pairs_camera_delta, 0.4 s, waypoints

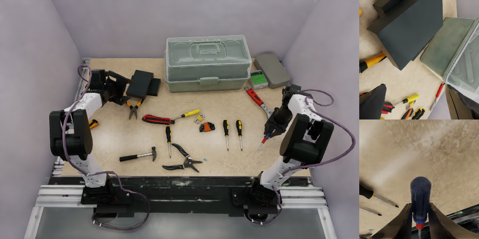R 404 61 992, 0 46 89, 78 56 -29, 20. L -235 -142 1039, 31 -29 90, 34 -85 -39, 82. Camera 975, 1 -48 -88

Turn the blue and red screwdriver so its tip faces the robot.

R: position x=+3 y=-40 z=+24 rotation rx=-1.1 ry=-12.6 rz=-23.6 grip=-20 | L: position x=+0 y=+0 z=+0 rotation rx=+0.0 ry=+0.0 rz=+0.0 grip=+1
